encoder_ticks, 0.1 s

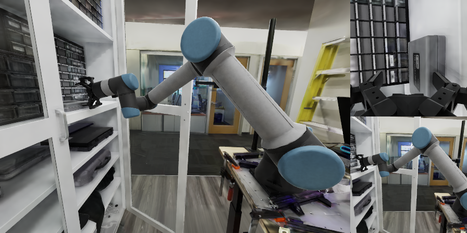R joints -204 -47 81 -199 -74 86, 878 -175 319, 96 -13 -26, -26 3 -97, 85. Camera 389 460 371, 3 -98 -21, -100 -4 4
-276,1515,2967,-212,1205,3022,85

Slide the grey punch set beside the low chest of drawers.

-278,1510,2977,-213,1206,3022,85
